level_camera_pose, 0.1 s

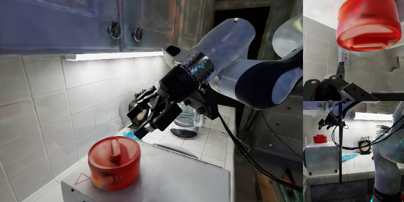R -41 173 304, -73 64 -24, 31 0 -95, 83. Camera 492, 1 34 94, 100 -3 0
R490543326427564476531500405083

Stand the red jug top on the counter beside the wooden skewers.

R488543326427564476531500405084
